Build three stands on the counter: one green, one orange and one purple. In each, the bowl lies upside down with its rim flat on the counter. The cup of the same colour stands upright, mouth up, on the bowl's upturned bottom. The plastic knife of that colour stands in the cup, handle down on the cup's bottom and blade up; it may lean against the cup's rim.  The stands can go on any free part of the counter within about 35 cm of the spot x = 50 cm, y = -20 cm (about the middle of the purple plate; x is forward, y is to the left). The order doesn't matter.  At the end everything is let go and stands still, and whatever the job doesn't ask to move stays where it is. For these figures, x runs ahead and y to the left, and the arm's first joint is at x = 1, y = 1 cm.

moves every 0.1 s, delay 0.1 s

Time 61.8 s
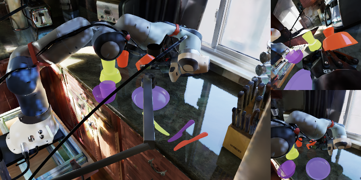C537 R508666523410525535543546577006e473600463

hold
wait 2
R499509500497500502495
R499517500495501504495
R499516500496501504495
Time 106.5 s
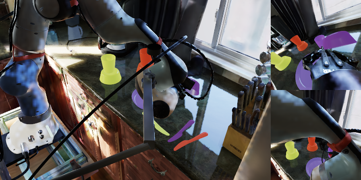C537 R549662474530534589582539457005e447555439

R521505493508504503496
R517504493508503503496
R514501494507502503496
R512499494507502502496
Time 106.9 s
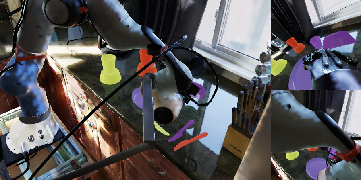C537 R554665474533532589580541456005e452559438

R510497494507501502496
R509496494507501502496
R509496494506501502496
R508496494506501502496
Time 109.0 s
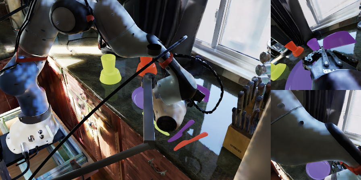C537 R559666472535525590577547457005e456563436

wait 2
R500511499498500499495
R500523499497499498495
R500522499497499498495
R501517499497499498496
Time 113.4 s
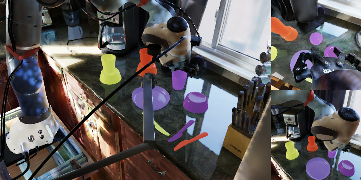C537 R556654486521588542587502451088e435548454

R502506529490507506500
R504512524491506505500
R505516515491506505500
R506518510492505505500
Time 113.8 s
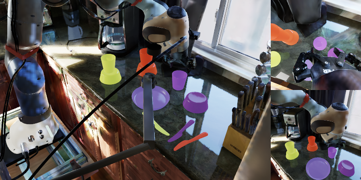C537 R556655496519592533585501447088e436549458

R506516508492505504500
R505514507494504504500
R503511506494504503500
R502509505495503503500
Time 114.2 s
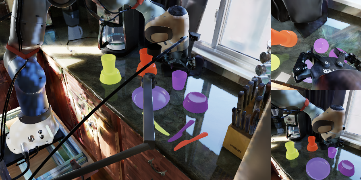C537 R557660499518595527583500444088e438552462

R502508504496503503500
R501508504496503503500
R501508503496503503500
R500506501496503503500
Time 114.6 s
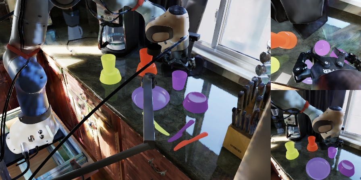C537 R557662502518596524582499443088e439553464

R500504499497502503500
R500503497498502503500
R499502496498502503500
R498502496498501503500
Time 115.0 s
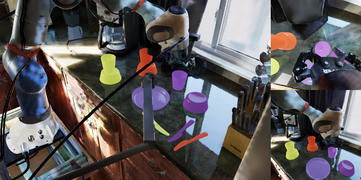C537 R558663503518596522582498442088e440554465

R497501496499501503500
R497501498
R498501499
hold
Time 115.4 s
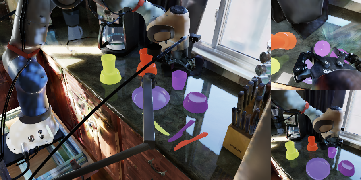C537 R558663502516596521581499441088e440554465

hold
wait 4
R501508501
R503517501
R503527502
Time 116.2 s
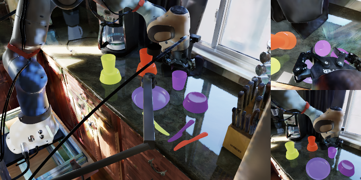C537 R557664502515597520581500441088e441555466

R504533502
R504526503
R503516503
R503506503503500497460
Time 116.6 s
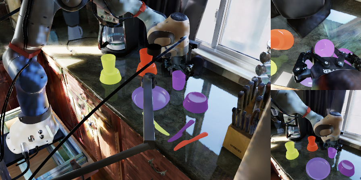C537 R557672501513597518581500441088e443558468

R503500503503499497460
R503498503503499497460
R502498503503499498460
R502498503503499498460
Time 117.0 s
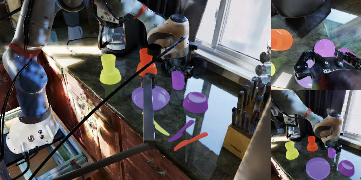C537 R557673501514597518580499441077e444558468

R502498503503499498460
R502499502503499498490
R500499501
hold
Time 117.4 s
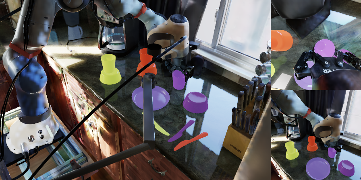C537 R558673502515597520581499441077e444558468

R498500500
R497483500
R497466500
R503451486
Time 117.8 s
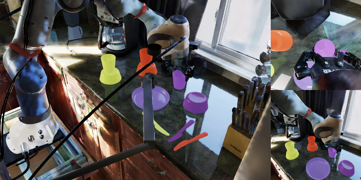C537 R558672502516596521581499441077e444558467

R508441471
R512449458
R515461452498500503490
R516474452497500503490
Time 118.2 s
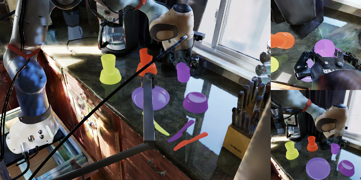C537 R562657496518596523581499441077e441554463

R511487465496500503490
R512493467496499502490
R514496466496499502490
R517497462497499503490
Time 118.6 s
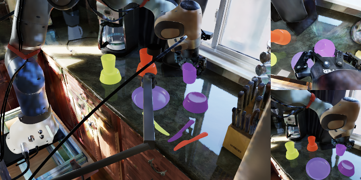C537 R566652485518596523580499440077e441553459

R516499465497499503490
R515506471497499503490
R513512480498499502490
R511516486498500502490
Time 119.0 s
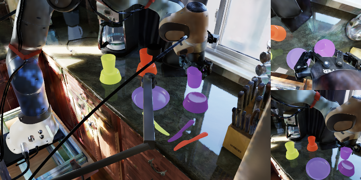C537 R569651474518596522581499441077e444554457

R510516489498500502490
R510513491
R510510492
R510508492
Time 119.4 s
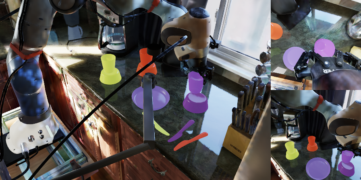C537 R571655471516596521581499441077e446556457

R510508492
R510508492
R510508493
R509506496
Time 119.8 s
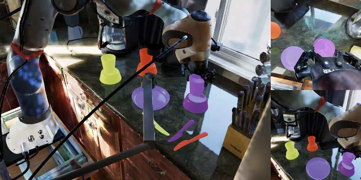C537 R571657469516596521581499441077e447557457

R508504498
R507502499
R507502500
R507502500
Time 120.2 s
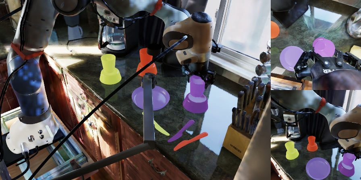C537 R572658468516596521581499441077e448558457

R506502499
R504502499
R501501499
hold
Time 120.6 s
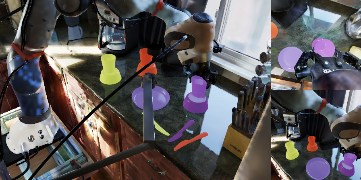C537 R574658468517596520581498441077e449559457

R498499500
R497498501
R498498501
R498499501
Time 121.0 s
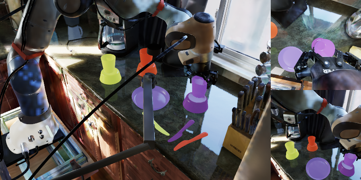C537 R574658468516597520581499441077e450559457

R498500501
R498500501
hold
hold
hold
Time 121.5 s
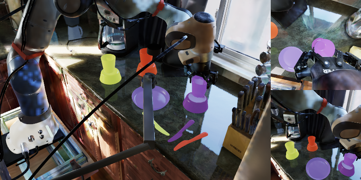C537 R574658468516597520581499441077e450559457

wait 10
R499504498
R498509497
R498508498501500500514
R500506498501500500512
R503503499500499499512
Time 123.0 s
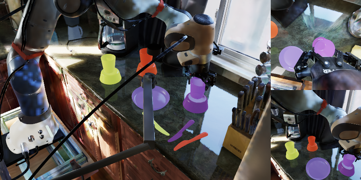C537 R572660468514597520580500441079e450559458

R504501499500499498506
R504501499
R504501499
R503501499
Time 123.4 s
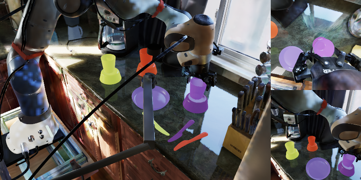C537 R573660467515597520580500440088e450559458

R502502500
R502502500
hold
hold
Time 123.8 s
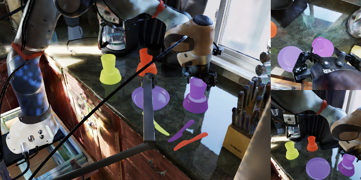C537 R573661467516597520581499441088e450559457

R501494501
R501487500
R501472500
R500458500
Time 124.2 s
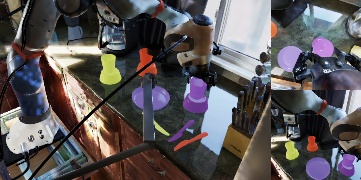C537 R573660467516597520581499441088e449559457

R493455488500501501482
R485458474500502502482
R479466464500503502485
R473481458500504503477
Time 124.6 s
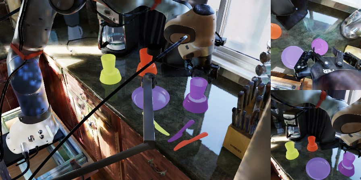C537 R574648465519596522581498441073e446555455

R468494455500503503482
R466503456499502503482
R468513459499502502476
R471520462500502500486
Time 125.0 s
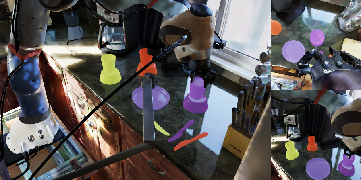C537 R568646452519595523578500438053e442551450

R474525464500502500489
R477530468501502499500
R479532471501503499500
R482533474501503499500
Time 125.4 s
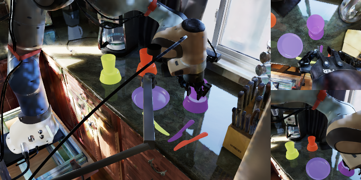C537 R561655441520595523577499436041e440550447

R484535477502503499500
R487537478502503499500
R490537480501502499500
R494530485
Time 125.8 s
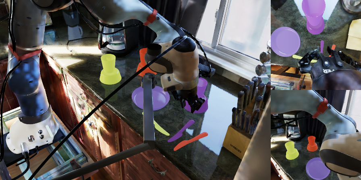C537 R556665434521595524575500434041e440550446

R497526489500501499500
R500523493
R501520494501502499500
R501519493
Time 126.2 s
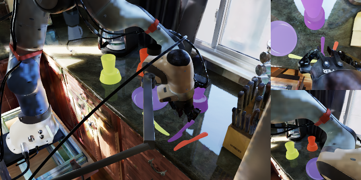C537 R554674431522594524574500433041e443552446

R502516494
R503513494
R503511495
R503510496
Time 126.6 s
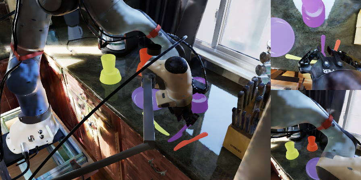C537 R553678429523594525573500432041e445553446

R503510496
R503510496500501499500
R503507497
R503505497
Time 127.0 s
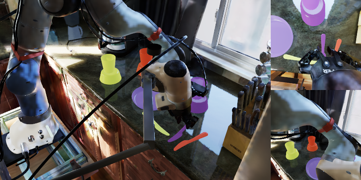C537 R553681429523594525573500432041e446554446

R503502498
R504501498
R504500499
R503500499
R503500499
R503500499
R503500499
R503500499
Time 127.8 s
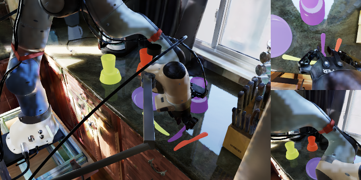C537 R553682428524594524573499431041e447554446

R503500500
R502500500
hold
hold
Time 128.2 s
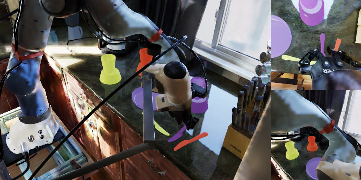C537 R554682428524594524573499431041e447555446

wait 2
R500502500
R501503500
R502504500
R503505501
R503506501
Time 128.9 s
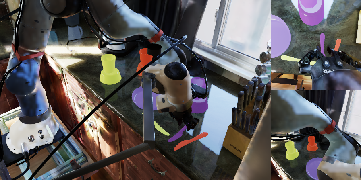C537 R554683428524594524572499431041e448555446

R502506501
R501506500
R501505500
R501505500
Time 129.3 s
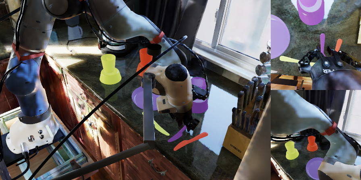C537 R554684428524594524572500431041e449556446

R501504500
R501505500
R501505499
R501505499
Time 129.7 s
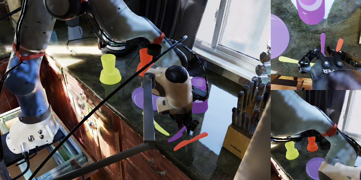C537 R554686428523594525573500431041e450557446

R501506499
R501508499
R500509499
R500500500
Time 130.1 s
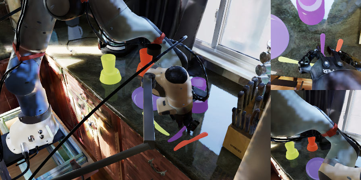C537 R555686428524594525573500431041e450557446

R500500500500500500500
hold
hold
R500500500500500500460
R500500500500500500460
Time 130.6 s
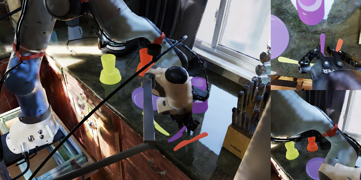C537 R555686428524594525573500431040e450557446

R499500500500500500462
R499501500500500500473
R498502500500500500483
R498502500500500500485
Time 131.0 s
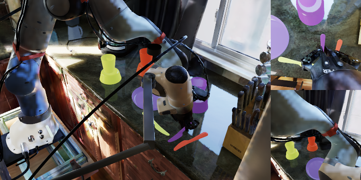C537 R555685428524594525573500431016e450557446

R498502500500500500485
R498502500500500500485
R498502500
R498502500
R498502500
R498502500
R498496500
R498490500
R498473500
R498457500
R498458500
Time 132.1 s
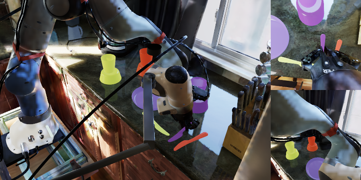C537 R556683428525594525573499432016e449556445

R496465503
R494477504
R492487503500501503490
R491492503500501503490
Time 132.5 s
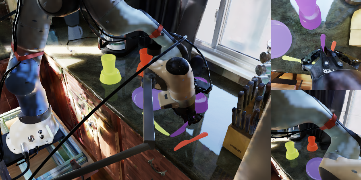C537 R557676428527593526573498432016e446554445

R491492503500500503490
R493492503
R495492502
R497494501
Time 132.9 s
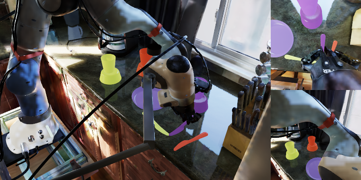C537 R555675428524594525573499432016e445553445

R499497500
hold
hold
R501502500
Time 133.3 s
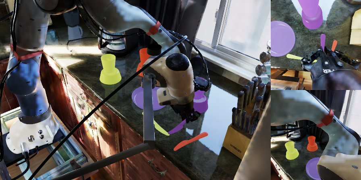C537 R554674429524594526573500431016e444552445

R501502500
R502502500
R502502499
R502502499
R502502499
R502502499
R502502499
R502502499
R502501499
R502501499
R502500499
R503500499
R503499499
R503489500495495496490
R503478500491489493490
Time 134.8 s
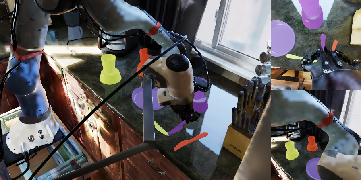C537 R555674428524594525573500432016e444552445

R502469502487485490490
R499461505486482488490
R495459507485481488490
R491459507485481489490
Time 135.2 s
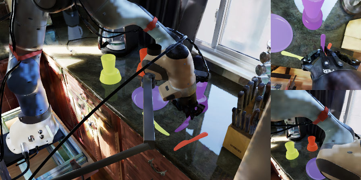C537 R559667428529594517581485444016e441550446

R489460508484481490490
R489461509484481491490
R491463511484481491490
R492464512484482492490
